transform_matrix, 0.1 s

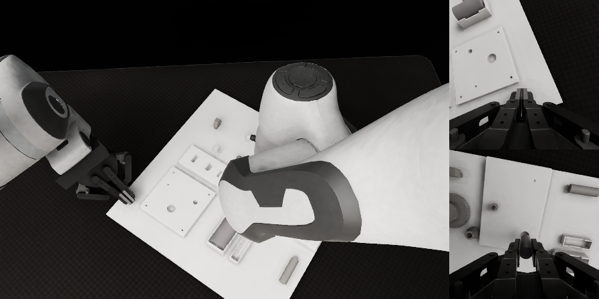R 455 -90 82, 0 0 -100, -91 42 0, 15. L 481 194 30, -28 -47 -84, -58 78 -24, 1. Camera 156 5 771, 50 -1 -87, -2 -100 0
right matrix: -0.420 -0.907 0.002 0.455 -0.907 0.420 -0.001 -0.090 0.000 -0.002 -1.000 0.082; gripper: 0.015
left matrix: -0.766 -0.579 -0.278 0.481 -0.417 0.778 -0.471 0.194 0.489 -0.245 -0.837 0.030; gripper: 0.001

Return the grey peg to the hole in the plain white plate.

right matrix: -0.421 -0.907 -0.002 0.457 -0.907 0.421 -0.003 -0.088 0.004 0.001 -1.000 0.066; gripper: 0.000
left matrix: -0.772 -0.573 -0.276 0.483 -0.411 0.780 -0.471 0.193 0.485 -0.250 -0.838 0.019; gripper: 0.000
